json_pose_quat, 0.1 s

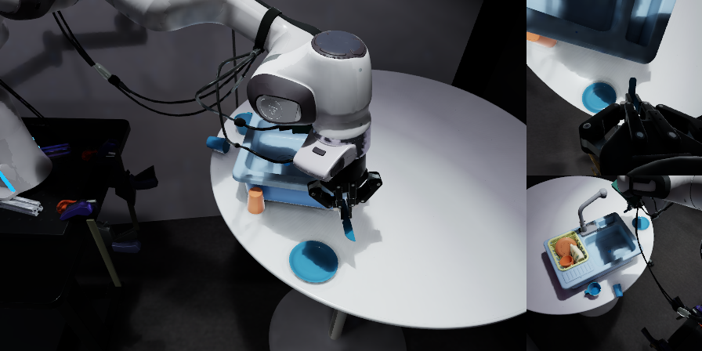R 753 -231 111, 17 1 -99, 98 3 17, 11. Camera 589 -720 686, 1 72 -70, 100 -2 0
{"arm": {"position": [0.753, -0.231, 0.111], "rotation": [0.057, 0.694, 0.715, 0.064], "gripper": 0.011}}

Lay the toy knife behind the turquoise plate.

{"arm": {"position": [0.772, -0.244, 0.084], "rotation": [0.079, 0.704, 0.702, 0.077], "gripper": 0.000}}
